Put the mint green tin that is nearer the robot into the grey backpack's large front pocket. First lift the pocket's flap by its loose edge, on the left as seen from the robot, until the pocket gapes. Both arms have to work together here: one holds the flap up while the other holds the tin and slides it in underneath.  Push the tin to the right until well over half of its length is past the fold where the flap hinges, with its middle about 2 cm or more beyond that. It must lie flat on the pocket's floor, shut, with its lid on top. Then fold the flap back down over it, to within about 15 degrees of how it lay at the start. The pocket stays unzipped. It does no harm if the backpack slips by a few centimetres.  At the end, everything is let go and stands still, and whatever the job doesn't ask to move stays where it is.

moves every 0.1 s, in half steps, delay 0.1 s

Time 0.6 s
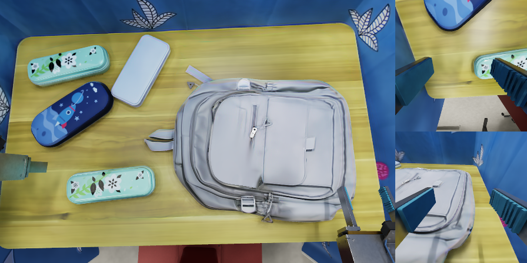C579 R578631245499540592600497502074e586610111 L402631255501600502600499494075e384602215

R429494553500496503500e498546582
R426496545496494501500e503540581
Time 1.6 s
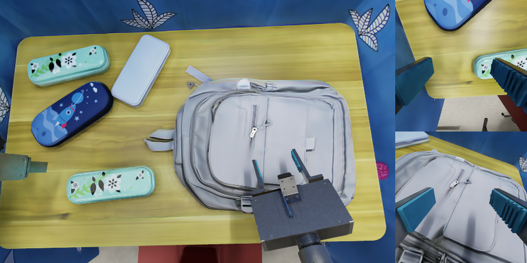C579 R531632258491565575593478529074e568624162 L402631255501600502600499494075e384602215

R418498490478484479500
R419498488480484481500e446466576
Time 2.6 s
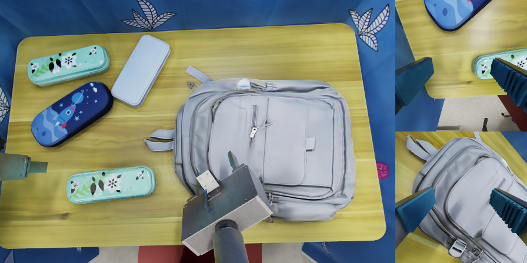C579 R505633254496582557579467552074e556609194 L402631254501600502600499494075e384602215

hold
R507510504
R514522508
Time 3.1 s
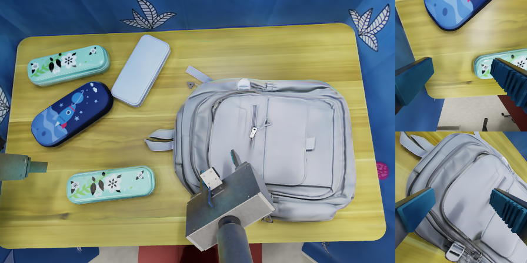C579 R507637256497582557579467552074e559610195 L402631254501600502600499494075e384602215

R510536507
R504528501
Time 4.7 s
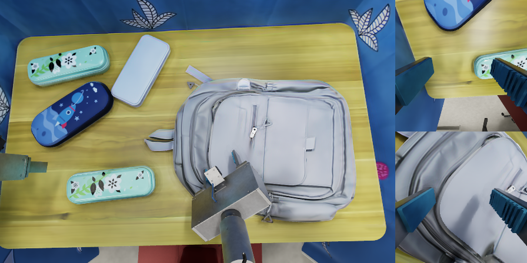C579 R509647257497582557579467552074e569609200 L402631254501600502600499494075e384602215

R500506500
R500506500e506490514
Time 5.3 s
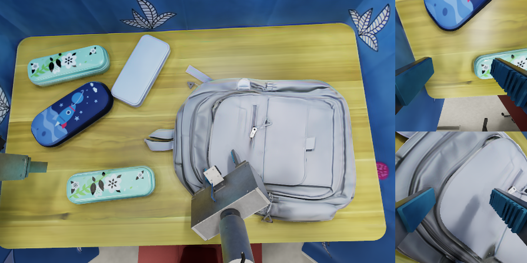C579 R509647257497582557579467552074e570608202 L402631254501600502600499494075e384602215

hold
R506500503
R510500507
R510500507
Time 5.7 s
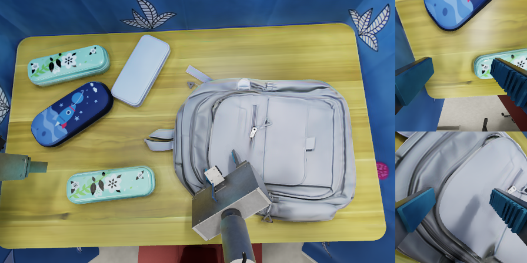C579 R509647257496582557579468552074e570608202 L402631254501600502600499494075e384602215

R510500504
R509496503
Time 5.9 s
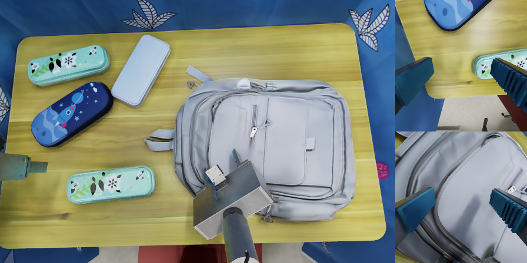C579 R509647257496582557579468552074e571608202 L402631254501600502600499494075e384602215

R507490504e507486518
R507484504e507484521
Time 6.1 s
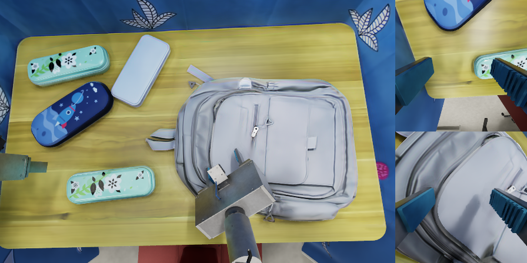C579 R511646258496582557579468552074e572607204 L402631254501600502600499494075e384602215

R509482506
R510480504
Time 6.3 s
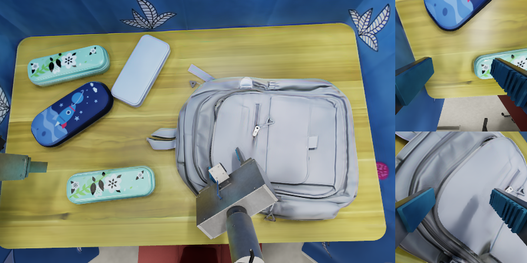C579 R511644258496582557579468552074e573606205 L402631254501600502600499494075e384602215

R511478505
R496490496
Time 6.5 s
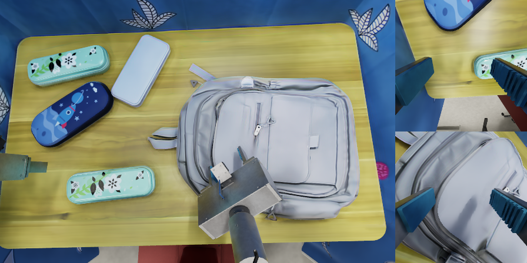C579 R512642259496582557579468552074e573606206 L402631254501600502600499494075e384602215

R480502489
R484522490e494496503
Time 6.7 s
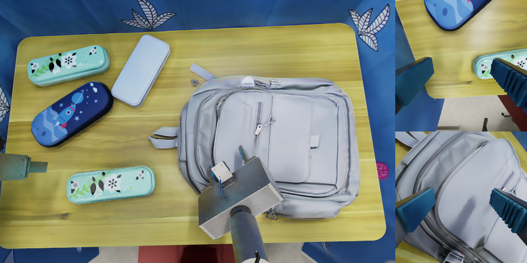C579 R512642258497582557579467552074e572605206 L402631254501600502600499494075e384602215

R491538494e507502498
R507526504
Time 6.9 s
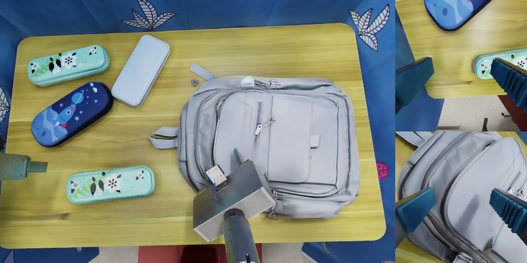C579 R510644257496582557579467552074e572605206 L402631254501600502600499494075e384602215

R517508511
R520502511
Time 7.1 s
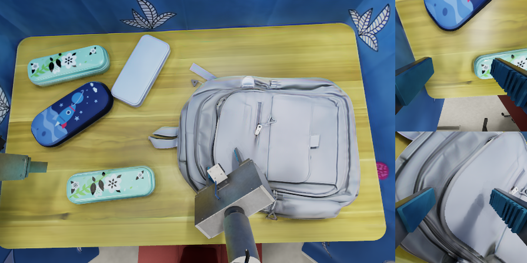C579 R511647259497582557579467551074e573605206 L402631254501600502600499494075e384602215

R519500512
R518480504500510508500
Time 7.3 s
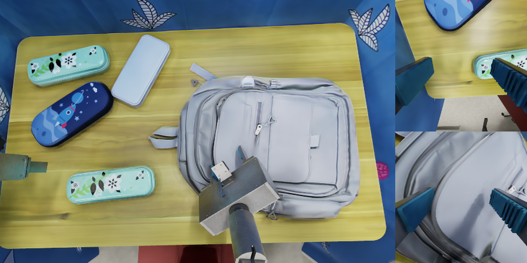C579 R513647259497582557579467552074e575606206 L402631254501600502600499494075e384602215

R517462497500520517500
R523456494499524518500
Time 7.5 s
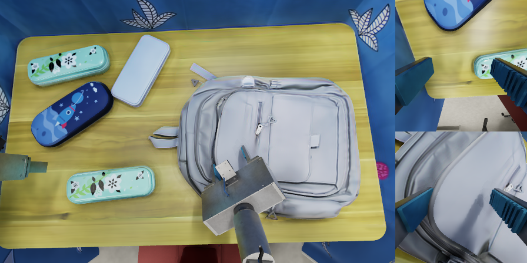C579 R514644259496582557583471548074e576606206 L402631254501600502600499494075e384602215

R525454491499524518500
R525458491500522520484
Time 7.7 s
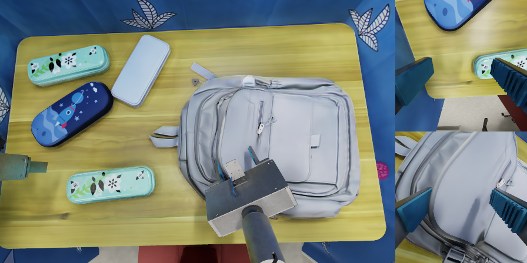C579 R517638259495582558589477539074e576606206 L402631254501600502600499494075e384602215

R525462488500522520484e513502498
R531468488499522518482e516504498
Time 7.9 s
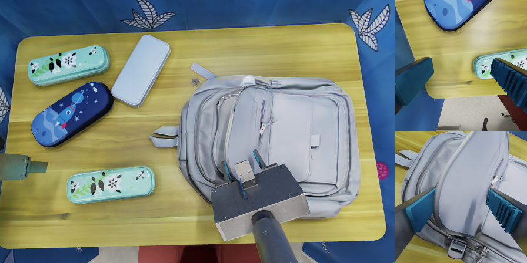C579 R519634258494581558594485531062e577607205 L402631254501600502600499494075e384602215

R534474491499522518486
R540476494500524520482
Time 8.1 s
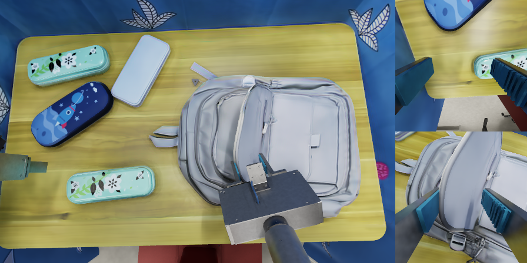C579 R524630257493581559598494521049e579608205 L402631254501600502600499494075e384602215

R542482494500522520485
R545490494500522520482
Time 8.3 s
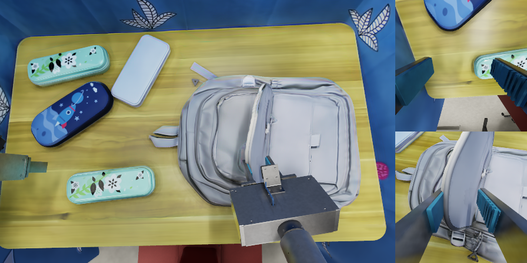C579 R528627256491580559599501513036e581610203 L402631254501600502600499494075e384602215

R548496494499522518485
R554502494499522518483
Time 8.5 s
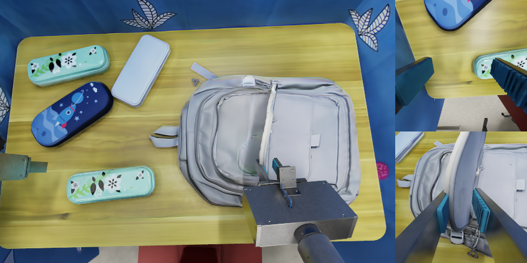C579 R532627256491580560600507506025e584611201 L402631254501600502600499494075e384602215

R556506493500524520487
R532506495499514510487e511520469
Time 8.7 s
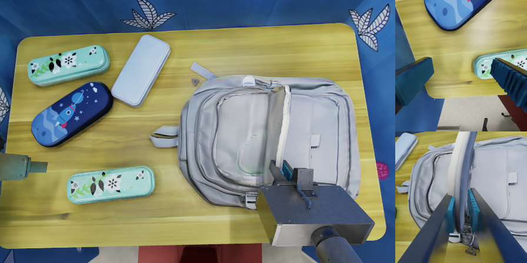C579 R540627255490579561598517495011e587614197 L402631254501600502600499494075e384602215

R507502498499502501489e494510486
R500500500500500500495
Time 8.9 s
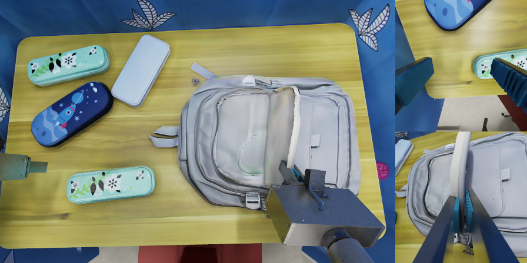C579 R541627255490579561598517494006e588615195 L402631254501600502600499494075e384602215

R500500500500500500495
R500500500500500500495
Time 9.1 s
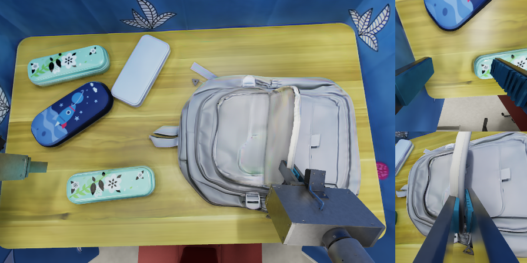C579 R541627255490579561598517494006e587615195 L402631254501600502600499494075e384602215

R501490499
R500478500
R500466500
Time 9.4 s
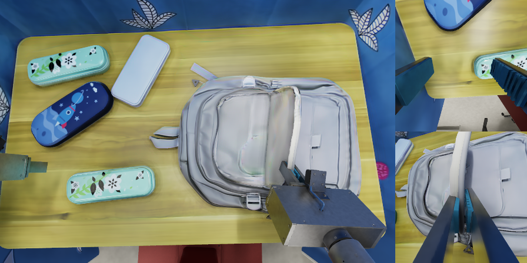C579 R541626254490579560598517494006e587615196 L402631254501600502600499494075e384602215

R500456500
R500456500e465484522
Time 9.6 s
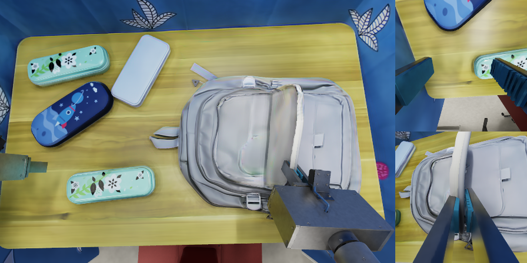C579 R541622254491579560598517494006e584613198 L402631254501600502600499494075e384602215

R499460501e465486519
R497474500
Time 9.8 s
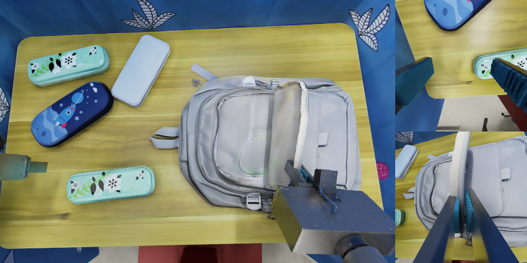C579 R541616254490579560598517494006e580611201 L402631254501600502600499494075e384602215

R497484500
R500492500
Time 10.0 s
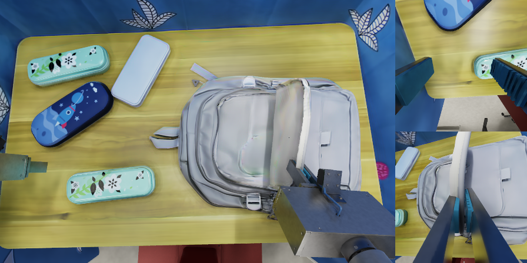C579 R541615254491579560598517493006e578610202 L402631254501600502600499494075e384602215

hold
hold
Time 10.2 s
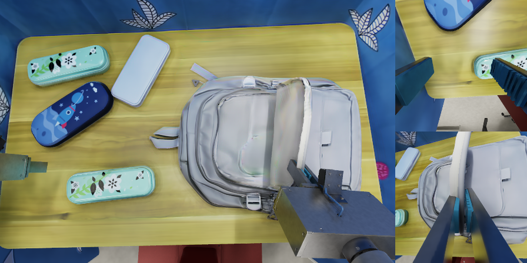C579 R541615254491579560598517493006e578610203 L402631254501600502600499494075e384602215

hold
L501502499e500502500
L501504499500506497500e500504497
L501506496500514497500e500506494
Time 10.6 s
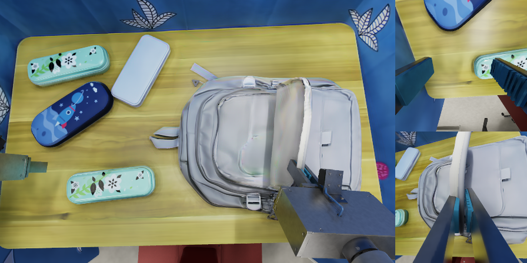C579 R541615254491579560598517493006e578610203 L402631254501600502600499493075e384602215

L504508493499520496500e497508492
L506510491500526494500e497510489
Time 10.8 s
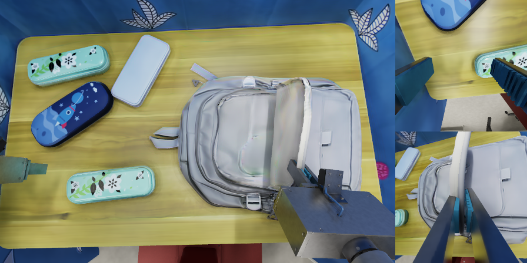C579 R541615254491579560598517493006e578610203 L402631254503600502599498486075e384602215

L505512489501528493500e496514485
L505514486500532492500e495514482
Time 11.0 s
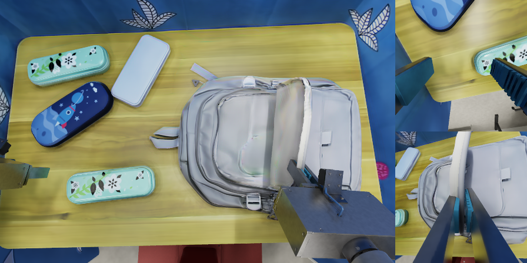C579 R541615254491579560598517493006e578610203 L403633253505600501597495475075e383603213

L505516486501536490500e494516480
L505516486504540490500e494516477
